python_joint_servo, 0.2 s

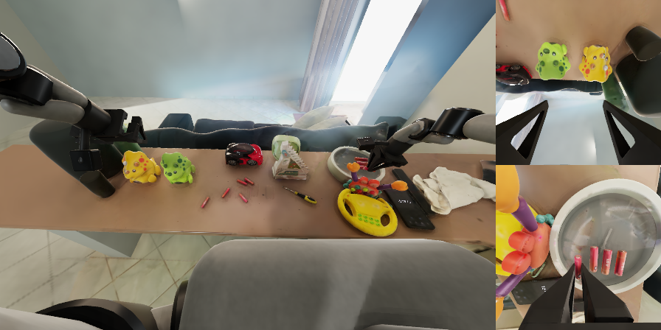R joints -57 79 -62 -94 10 10 -65, 451 -396 65, 2 16 -99, 98 -19 -1, 9. L joints -93 91 -81 -105 -75 -54 -10, 408 387 228, 46 2 -89, -3 100 1, 90. Torso joints 709. Base. Camera 64 61 491, 69 -1 -73, 0 -100 0
right.servo_j([-0.988, 1.375, -1.084, -1.638, 0.178, 0.175, -1.139])
right.gripper.move(0.009)
left.servo_j([-1.615, 1.591, -1.422, -1.839, -1.311, -0.936, -0.175])
left.gripper.move(0.090)
torso.move(0.709)
base.move(0.000, 0.000, 0.000)

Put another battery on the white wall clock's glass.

right.servo_j([-0.979, 1.375, -1.084, -1.631, 0.178, 0.169, -1.128])
right.gripper.move(0.000)
